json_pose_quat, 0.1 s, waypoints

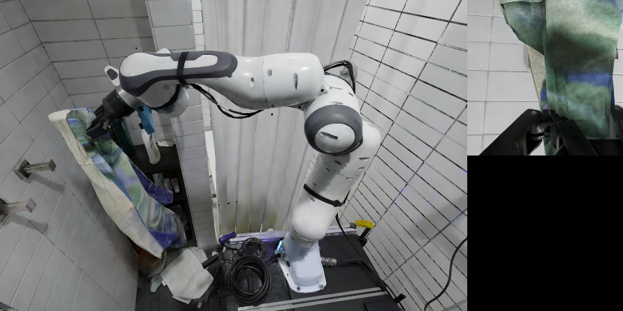R 173 671 538, -19 83 -53, -97 -22 0, 35. Camera -394 308 906, 75 -9 -65, -12 -99 0
{"arm": {"position": [0.173, 0.671, 0.538], "rotation": [0.304, -0.683, 0.544, 0.381], "gripper": 0.035}}

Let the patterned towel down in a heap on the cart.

{"arm": {"position": [0.164, 0.623, 0.606], "rotation": [0.283, -0.706, 0.511, 0.400], "gripper": 0.000}}
